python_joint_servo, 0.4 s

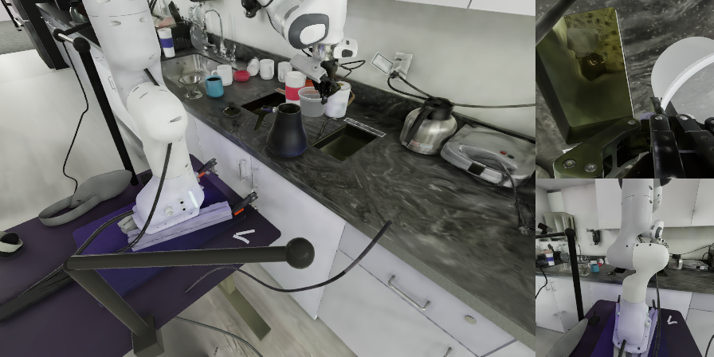R joints -5 -1 -8 -132 12 143 -14, 547 -111 151, 22 7 -97, 15 98 11, 5. Camera -181 -624 549, 50 56 -67, 74 -67 0
arm.servo_j([-0.094, -0.019, -0.137, -2.309, 0.206, 2.490, -0.248])
arm.gripper.move(0.005)

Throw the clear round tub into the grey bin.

arm.servo_j([-0.151, 0.092, -0.180, -2.198, 0.263, 2.474, -0.356])
arm.gripper.move(0.000)
